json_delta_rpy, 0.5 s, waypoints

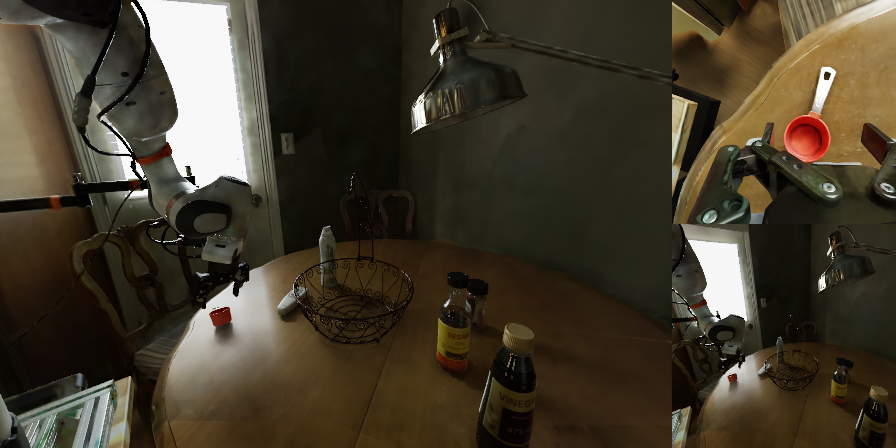R 310 346 58, -20 22 -95, 94 32 -12, 90. Camera 240 -380 450, 51 81 -28, 84 -54 -4

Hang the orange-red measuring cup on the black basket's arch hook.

{"arm": {"position": {"x": -5.3, "y": -9.8, "z": -32.7}, "rotation": {"roll": -1.5, "pitch": -0.9, "yaw": 0.9}}}
